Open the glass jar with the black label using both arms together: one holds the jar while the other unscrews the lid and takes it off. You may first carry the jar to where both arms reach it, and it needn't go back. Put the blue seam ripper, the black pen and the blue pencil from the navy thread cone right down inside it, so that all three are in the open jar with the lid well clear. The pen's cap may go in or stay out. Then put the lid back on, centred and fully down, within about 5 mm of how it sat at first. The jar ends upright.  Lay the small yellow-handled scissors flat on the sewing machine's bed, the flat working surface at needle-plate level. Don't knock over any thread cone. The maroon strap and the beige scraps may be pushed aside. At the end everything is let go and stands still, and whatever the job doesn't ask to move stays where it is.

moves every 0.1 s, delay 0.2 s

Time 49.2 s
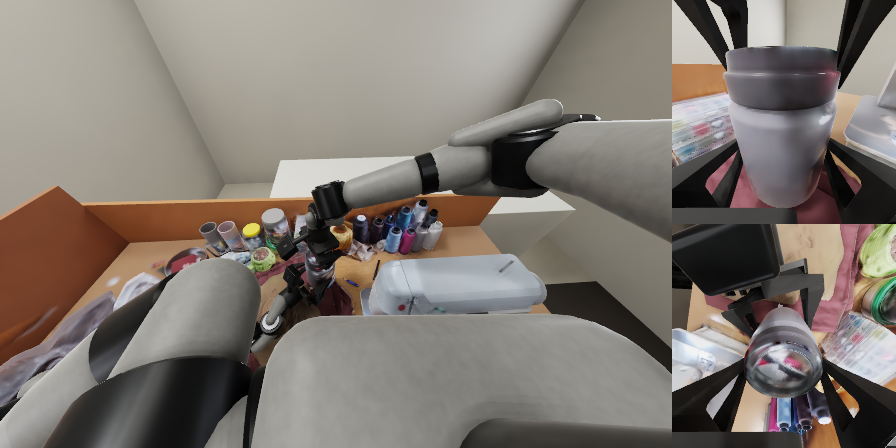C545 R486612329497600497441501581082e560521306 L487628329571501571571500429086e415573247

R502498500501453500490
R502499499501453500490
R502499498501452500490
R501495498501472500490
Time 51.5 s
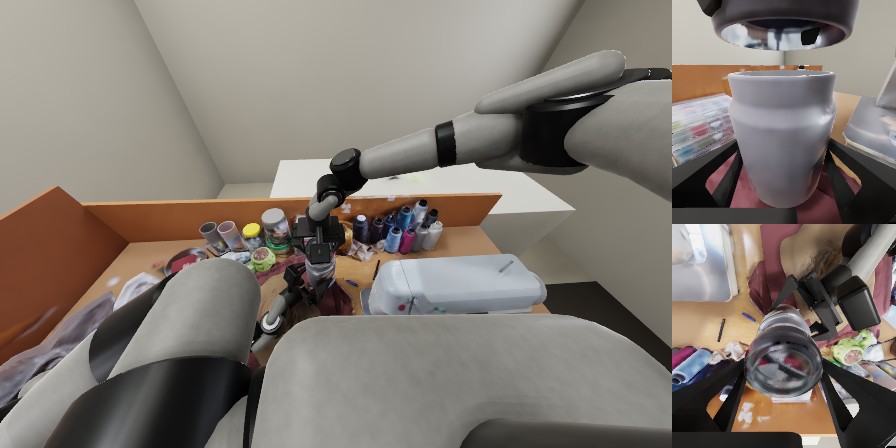C545 R487603329498600497401497490082e563512303 L487628329571501570570500429086e415573247

R531495525
R531498521
R531500519
R532503517501503500490
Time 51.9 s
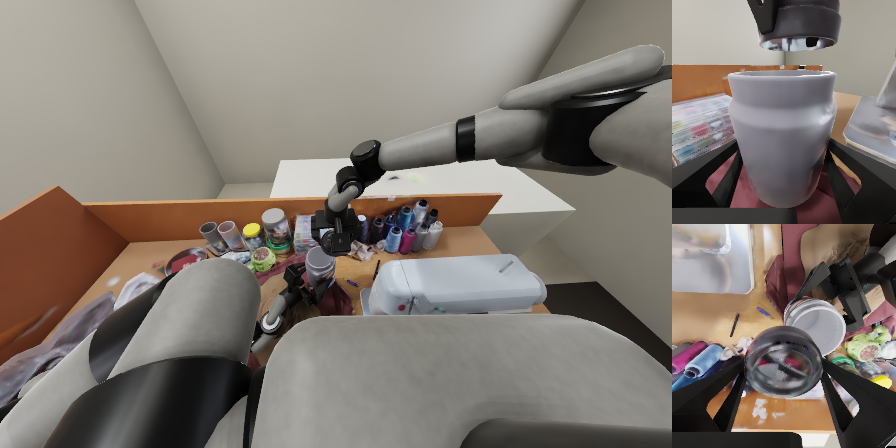C545 R497602335499600496400498490082e567511302 L487628329571501570570500429086e415573247

R532507513501505500490
R533509511501505500490
R536513509501505500490 L499498498496504500490
R536515507501506500490 L498498497492507499490
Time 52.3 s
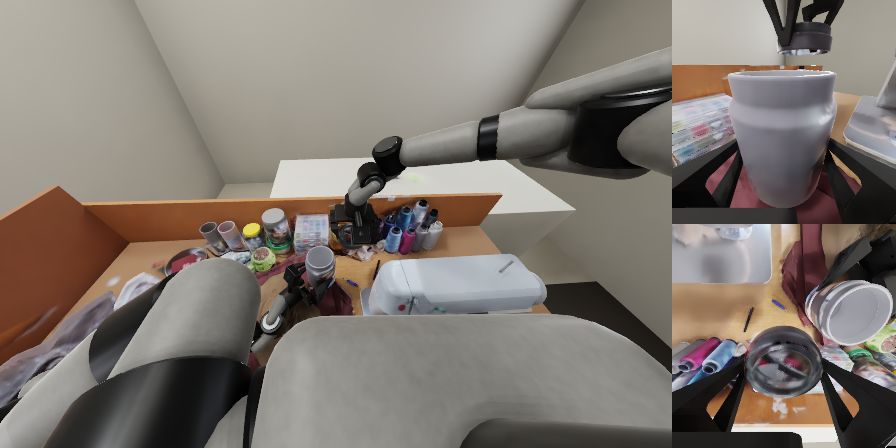C545 R511603341498600497400498494082e574511299 L487628329571501570570500429086e414573247

R536515506501506499490 L497497497492509500490
R534515506501506499490 L497497497492509500490
R534515506501505500490 L499497496491510500490
R535516506501506500490 L499497496491510500490
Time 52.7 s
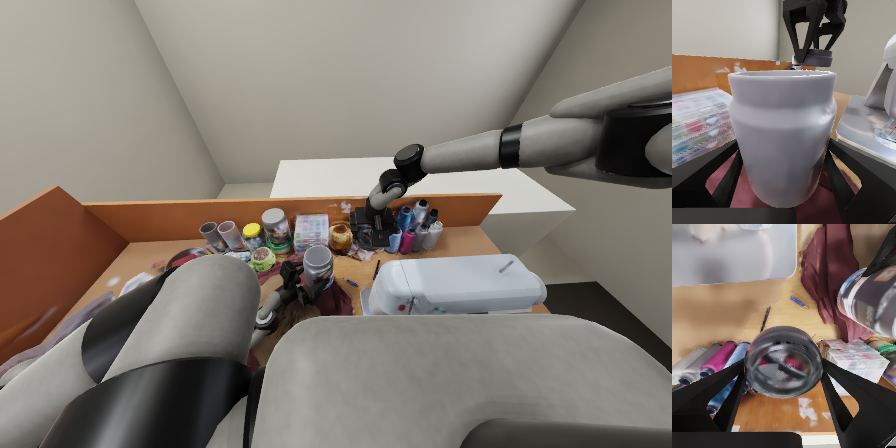C545 R525609344499600498400499501082e581512297 L485627329576506564564493424086e412568249

R536516506501506499490 L498497496491509500490
R535516505501505499490 L498497496491509500490
R535515505501505500490 L498497495491510500490
R534518504500506500490 L498497495491510499490
